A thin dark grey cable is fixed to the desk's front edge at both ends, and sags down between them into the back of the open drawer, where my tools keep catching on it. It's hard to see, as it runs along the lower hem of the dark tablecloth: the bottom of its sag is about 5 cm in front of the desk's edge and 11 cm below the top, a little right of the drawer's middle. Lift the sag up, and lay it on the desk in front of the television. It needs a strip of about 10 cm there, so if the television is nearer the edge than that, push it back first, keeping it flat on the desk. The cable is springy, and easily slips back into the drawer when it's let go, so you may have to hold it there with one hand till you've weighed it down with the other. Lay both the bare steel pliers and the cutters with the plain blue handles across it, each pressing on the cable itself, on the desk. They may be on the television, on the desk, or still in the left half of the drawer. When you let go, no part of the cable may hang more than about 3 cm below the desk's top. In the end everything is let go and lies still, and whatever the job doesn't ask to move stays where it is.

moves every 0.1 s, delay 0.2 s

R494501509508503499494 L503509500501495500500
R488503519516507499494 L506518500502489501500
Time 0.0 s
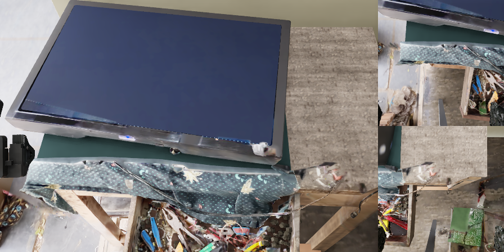C559 R588641313504588548600498496094 L410642322495588547600506500094

R474506528525509500484 L515534497503485500495
R465501535534511500487 L522538497506481500495
R454502538540512502478 L528545495507479499492
R447503540543513505485 L531550497507478498495
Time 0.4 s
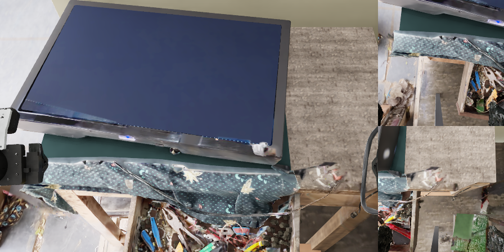C559 R581649317504584555600498497080 L415653320493590542600505505091

R441508540543513507476 L534556497506478498493
R439509541542513508484 L535559498505478498495
R440508537541513510476 L536561498505478498493
R440505534541512511484 L536562498504478497495
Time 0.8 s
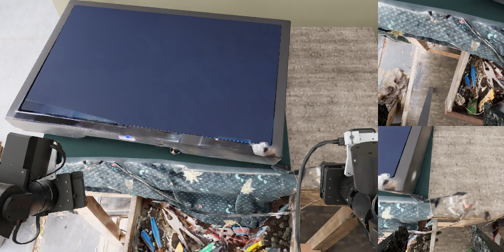C559 R559663323503566575600497499051 L428674314488592537599506516082

R445505529538511512479 L538564498504478497493
R449504524535510512487 L539565497504479496495
R457499521532509511483 L540564496504480496493
R461498517529507509489 L540563495504481496495
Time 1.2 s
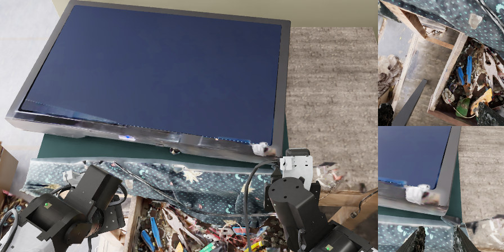C559 R538679329503545589600496499024 L441698308483594530596508528073

R468499515525506508490 L538561496502484497494
R472501513521504506500 L535558495500487497500
R477504517515503505494 L526552501502490497500
R479507521511503504500 L519548504503493497500
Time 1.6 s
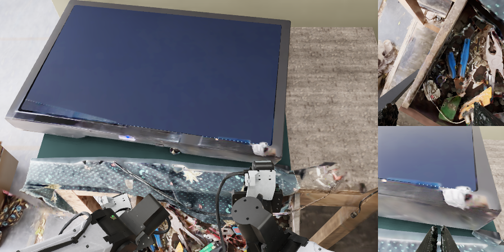C559 R524689334503528596600497498004 L454720303480595523592510538065

R484507524507501504500 L510546508503497498500
R488506524505500503500 L504546511502499500500
R493500522504500503500 L501542512
R494497522503499503500 L499539512501500501500
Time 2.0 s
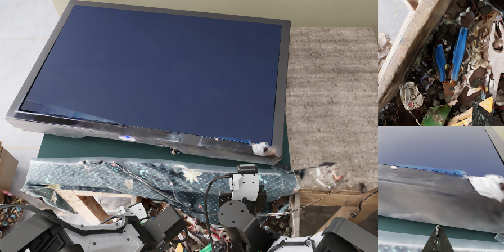C559 R519698338503523597600496498000 L460737303480595522590509543065

R494491525503498502500 L501528511502500499500
R495489527503498501500 L503520510502500498500
R498485529503498501500 L505509509502500498500
R500483530503498502500 L503504506
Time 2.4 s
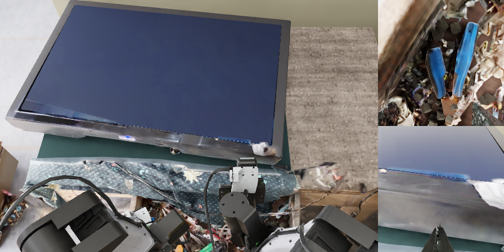C559 R519699344503522597600496497000 L460749305479596521589510544065

R504484535503498502500 L500502503
R508483541504500503500 L498502502
R512480547506503504500 L497502500
R515477550508505505500 L497502500
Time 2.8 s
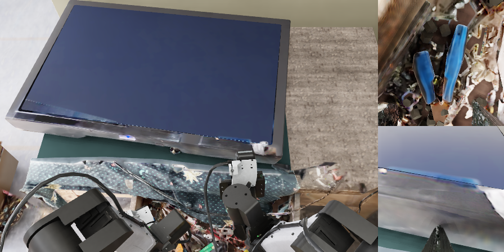C559 R519701347498526596600493503000 L462750307482596523590506544065

R516473550509505506500 L497502500
R516471550510505506500 L497501499
R516468550510505507500 L497501498
R516466550511506507500 L497501498
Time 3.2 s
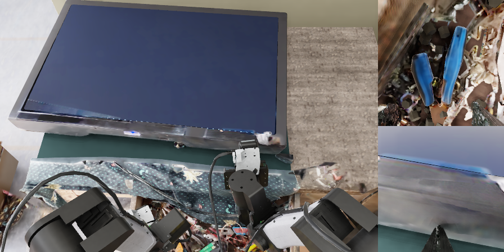C559 R522704354498530595600492505000 L462750307482595523590506544065

R517462545512507507500 L497501498
R517458539513508507500 L498500498
R514457533513508507500 L498500498
R513457530514508507500 L498500498
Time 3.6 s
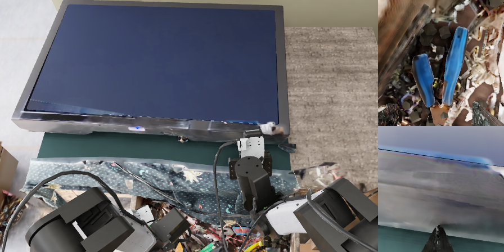C559 R525706360498533595600492505000 L461751307481595523590507544065

R512457529514508507500 L498500498
R512456529514508507500 L499500498
R512457529514508507500
R512457529514508507500
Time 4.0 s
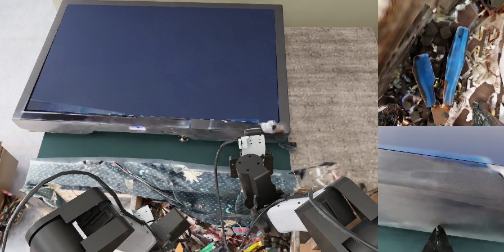C559 R525706361498533594600492505000 L461751307481595523590507544065

R512457529514508507500
R512456529514508507500
R514453534514508507500 L506506504501498497500
R515450540514508507500 L512513507502496495500
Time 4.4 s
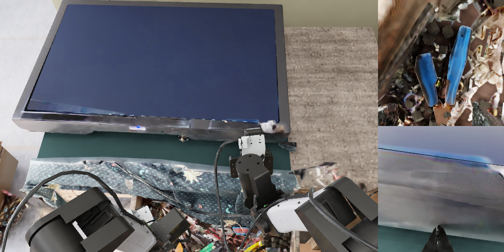C559 R525706361498533594600492504000 L461751307480596522590508544065

R517447545514507507500 L511518507502497496500
R518443549516507508500 L509518508503498496500
R516441547517507508500 L505515508503499497500
R514439544518507508500 L503513507503499498500
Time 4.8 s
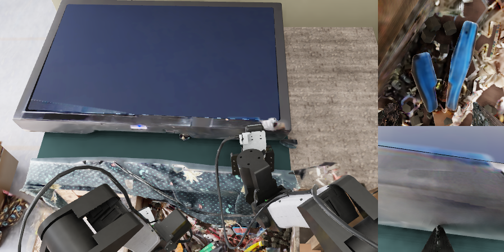C559 R527706364499537593600491505000 L461755307479596520589510544065

R511440539519507508500 L504508508503499497500
R509440536520507509500 L505503509504499497500
R509438518523510511500 L506500509504499496500
R510436502526512513500 L506499509504499496500
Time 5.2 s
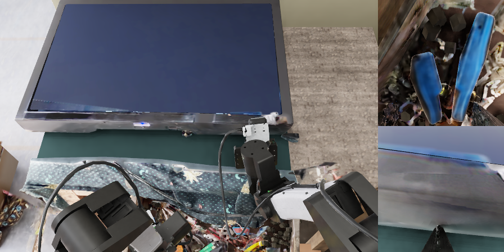C559 R529706367499539592599491505000 L460759306478596519589512544065

R508446482524511512500 L505499508504499497500
R504458464520509511500 L505500507504499497500
R490477446510493499516 L504500506503500497500
R480493437503480488516 L502500504
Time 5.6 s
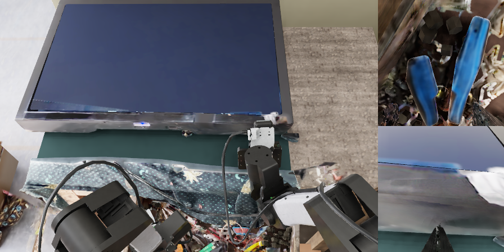C559 R532702363504530595600493499000 L461759307479596520589510545065

R481506433497472478529
R478514433493467474517 L498500499
R481521441488463470509 L497501497
R487530448483461466500 L497501496
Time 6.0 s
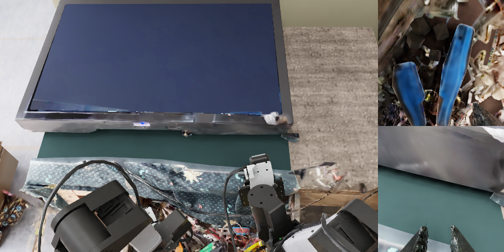C559 R528707341491535593596479517027 L462759309482596523589506546065

R488531454482461464500 L497500497
R486533454482459464500 L498500498
R487535453481459464500
R487535452481459465500
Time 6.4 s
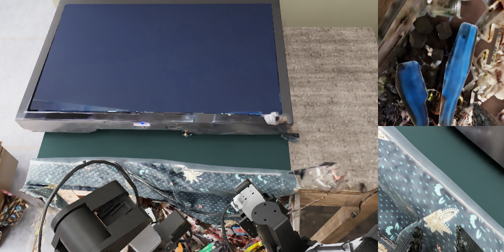C559 R524714326474554580574458552031 L462759308482596522589507545065

R483528466483464471500
R481522479486469477500
R478525496493481486500
R477534504498489492500
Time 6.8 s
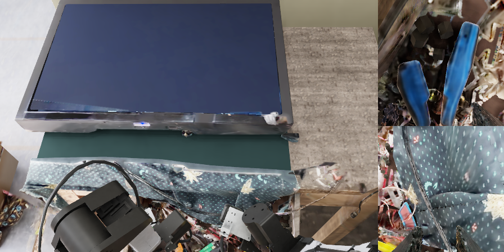C559 R521724315471577557536453581031 L462759308481596522589507545065

R481540508499493496500
R479533518501495500500
R477522525503496503500
R475517525503497504500
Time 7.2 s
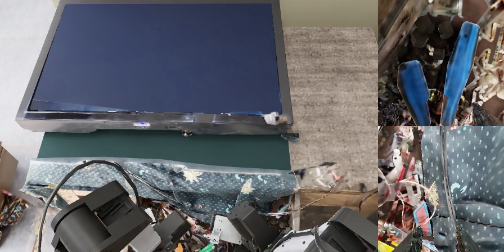C559 R518737314475585547520457588031 L462759308481596522589507545065

R480516521502498504500
R484518519501499503500
R486516516501499503500
R487514515502498503500
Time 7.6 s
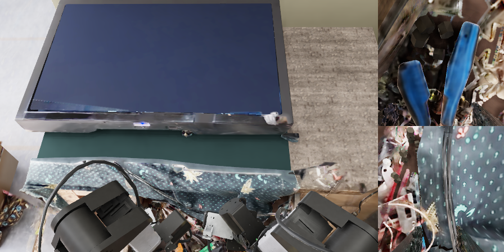C559 R514745319474584547518456588031 L462759308481596522589507545065

R489507512502498503500
R490502510502498503500
R491499508501499503500
R492498508501499503500
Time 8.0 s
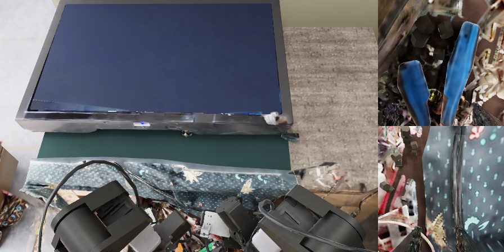C559 R513750321474584547518456588031 L462759308481596522589507545065

R493499507501499503500
R493500506501499503500
R494500505
R496500503
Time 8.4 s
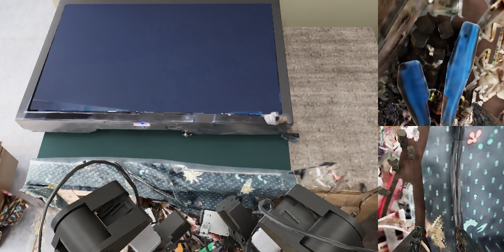C559 R512749322473584548518456588031 L462759308481596522589507545065

R498500501
hold
hold
hold
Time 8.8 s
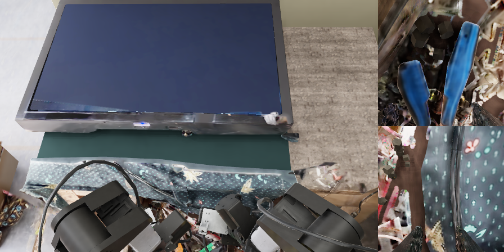C559 R511749323471583548518455588031 L462759308481596522589507545065

hold
R504494496500501499500 L500502498
R508488492500502498500 L500505497
R505487494495499499513 L500506497
R501485497490495500513 L501507498
R500493500490495500507 L501507501
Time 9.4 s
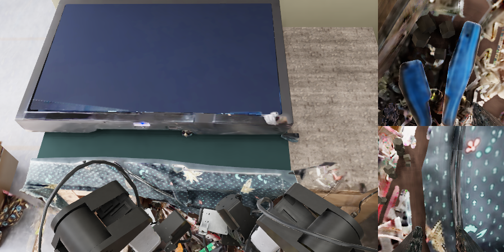C559 R511749323471583548518456588034 L461759308481596522589507545065

R499501502491497500500 L501507503
R499503499494498499500 L502506504
R500505497496498498500 L503505504
R502506495496499498500 L504504505
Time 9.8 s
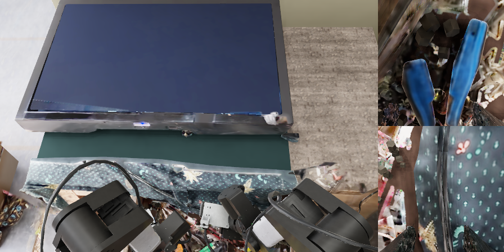C559 R511748325469585542517461591043 L461760307480596521589508545065

R505507493496500497500 L504504505
R505506493496500497500 L504504505
R505505494497500497500 L504504505
R505505493497500497500 L504503505
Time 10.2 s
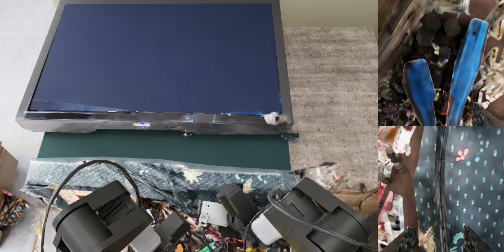C559 R510748326468585541516462591043 L461760307480596521589508545065

R505505493497500497500 L504502505
R505504494497500498500 L504500505
R504503495498500498500 L503500503
R502502497 L502500501
